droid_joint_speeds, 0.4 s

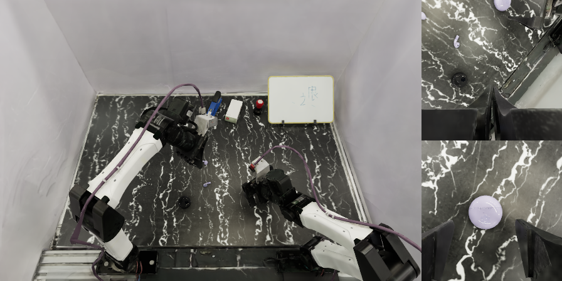R joints 33 67 22 5 -1 -2, 249 -141 53, 63 44 -64, 58 -81 2, 79. L joints -31 97 100 -69 27 3, 260 57 234, 6 -58 -81, -65 -64 41, 0. Camera -123 31 975, 53 -1 -84, -1 -100 0

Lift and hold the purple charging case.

[-0.01, 0.00, 0.00, 0.00, 0.00, 0.00, 0.11, -0.12, -0.08, -0.03, 0.06, 0.04, 0.50, 1.00]
